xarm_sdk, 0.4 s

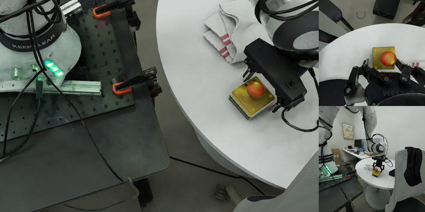R 215 428 45, 11 -31 -94, -95 -31 -1, 88. Camera 439 125 823, -32 9 -94, 28 96 0
arm.set_servo_cartesian([214.6, 427.8, 45.0, -179.2, -19.3, -72.3])
arm.set_gripper_position(850)

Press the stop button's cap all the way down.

arm.set_servo_cartesian([209.7, 418.2, 108.8, -180.0, -3.2, -71.9])
